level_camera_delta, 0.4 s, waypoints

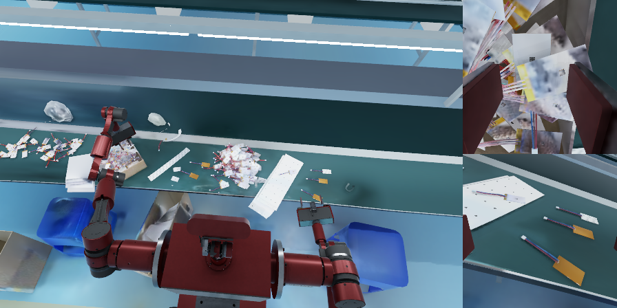R 421 1214 494, 8 35 93, 96 -29 3, 92. L -603 1218 824, -1 100 1, 79 0 61, 41. Camera 1335, 1 84 53, 100 -1 0

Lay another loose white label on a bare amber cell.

R500500500500500500500 L500492500500500500501
